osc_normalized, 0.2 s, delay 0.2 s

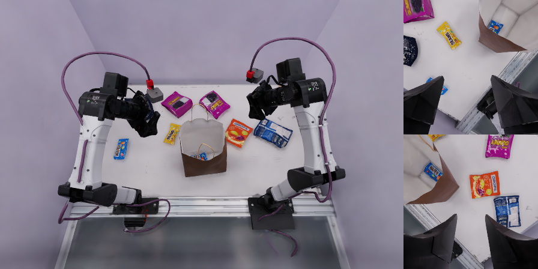R 285 -191 359, 42 49 -76, 75 -66 -1, 49. L 242 206 335, 36 -51 -78, -80 -59 2, 84. Camera -163 14 969, 49 -1 -87, -1 -100 1

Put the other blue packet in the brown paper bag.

[0.000, 0.000, 0.000, 0.000, 0.000, 0.000, -0.10, -0.010, 0.124, -0.069, 0.013, 0.015, 0.094, -0.89]
